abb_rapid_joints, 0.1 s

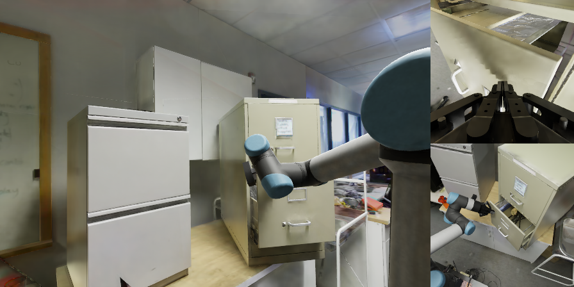R joints -198 -94 114 -155 -126 -82, 520 -179 386, 36 -74 -57, 58 -30 76, 1. Camera -27 518 539, 80 -59 3, -59 -80 -2
MoveAbsJ [-197.7,-93.9,114.3,-155.3,-126.4,-81.9], vmax, fine, tool0;
g_MoveTo 1.3;

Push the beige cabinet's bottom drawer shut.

MoveAbsJ [-198.2,-90.4,111.1,-155.9,-125.6,-82.3], vmax, fine, tool0;
g_MoveTo 0.4;
